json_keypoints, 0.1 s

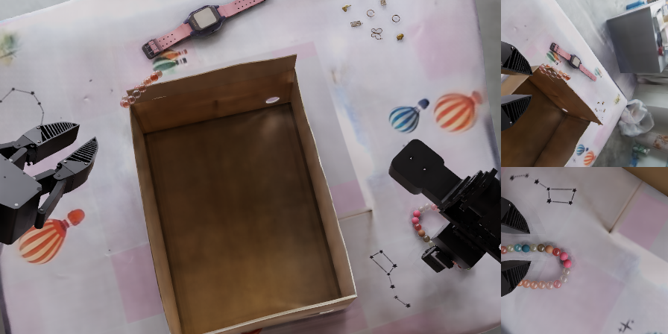R 248 -242 29, 2 2 -100, 51 -86 0, 30. L 451 171 247, 48 -65 -59, -80 -59 0, 22. Camera 156 61 966, 28 -9 -96, -29 -96 0
{"right": {"points": [245.3, -244.0, 148.7, 235.4, -220.7, 28.8, 260.8, -263.7, 28.8]}, "left": {"points": [393.3, 249.1, 317.4, 433.9, 158.3, 246.9, 467.6, 183.3, 246.7]}}

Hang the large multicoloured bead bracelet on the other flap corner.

{"right": {"points": [249.8, -243.1, 142.9, 236.7, -222.1, 22.9, 262.0, -264.1, 22.8]}, "left": {"points": [393.3, 248.9, 317.5, 433.5, 158.0, 246.9, 468.0, 183.6, 246.7]}}
